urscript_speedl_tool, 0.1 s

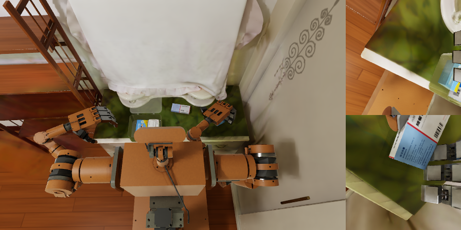R 288 1222 641, 5 98 -20, -99 8 15, 49, tips -131 -47 137, -162 -116 128, -131 -140 129, -100 -158 117. L -479 1119 488, -8 97 -21, 24 23 94, 115, tips -132 40 142, -207 171 112, -182 200 111, -151 224 101. Camera 1270, -1 87 48, 100 2 0

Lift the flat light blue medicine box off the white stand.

speedl(in_tool([-0.002, -0.001, -0.040, 0.00, 0.00, 0.00]), a=5) # right
rq_move(147) # right
set_thumb([0.000, 0.000, 0.000]) # right
set_index([0.000, 0.000, 0.000]) # right
set_middle([0.000, 0.000, 0.000]) # right
set_ring([0.000, 0.000, 0.000]) # right
speedl(in_tool([0.000, 0.000, 0.000, 0.00, 0.00, 0.00]), a=5) # left
rq_move(15) # left
set_thumb([0.000, 0.000, 0.000]) # left
set_index([0.000, 0.000, 0.000]) # left
set_middle([0.000, 0.000, 0.000]) # left
set_ring([0.000, 0.000, 0.000]) # left
